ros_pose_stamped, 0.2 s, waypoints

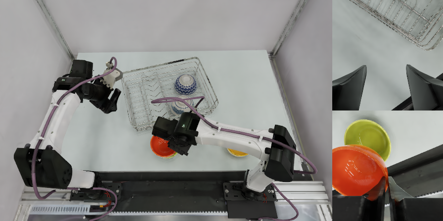R 134 -23 147, 35 -3 -94, -49 -86 -16, 5. L 305 249 201, 43 -36 -82, -66 -75 -1, 65. Camera -176 -5 945, 51 3 -86, 1 -100 -3
right_pose: {position: {x: 0.1342, y: -0.0226, z: 0.1465}, orientation: {x: -0.947, y: 0.266, z: -0.175, w: 0.034}}
right_gripper: {position: 0.0046}
left_pose: {position: {x: 0.3054, y: 0.2487, z: 0.2009}, orientation: {x: 0.893, y: -0.338, z: 0.280, w: 0.098}}
left_gripper: {position: 0.0654}

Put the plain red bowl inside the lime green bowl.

right_pose: {position: {x: 0.1358, y: -0.0250, z: 0.1468}, orientation: {x: -0.947, y: 0.265, z: -0.181, w: 0.029}}
right_gripper: {position: 0.0000}
left_pose: {position: {x: 0.2901, y: 0.2712, z: 0.1952}, orientation: {x: 0.890, y: -0.358, z: 0.261, w: 0.108}}
left_gripper: {position: 0.0657}
